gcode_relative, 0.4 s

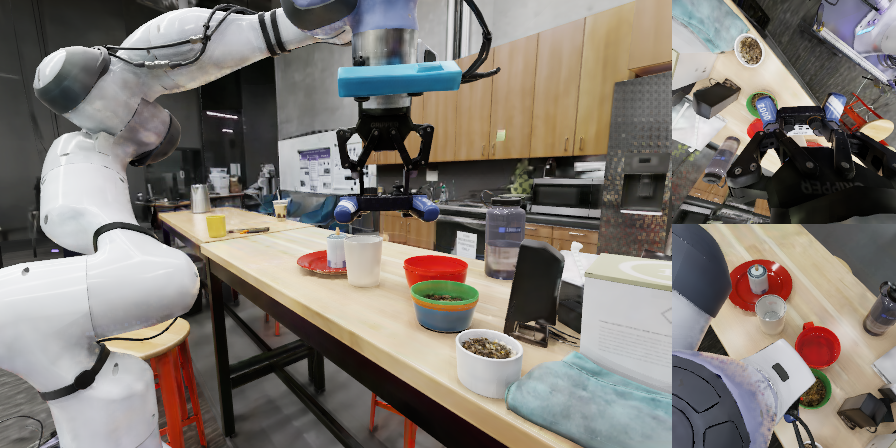R 297 -285 258, 20 11 -97, -43 90 1, 64. Camera -183 -482 289, 85 51 -16, 51 -86 -4

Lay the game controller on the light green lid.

G91 G1 X-5.9 Y-106.0 Z-1.9 A0.3 B0.0 C-14.1 S24.6
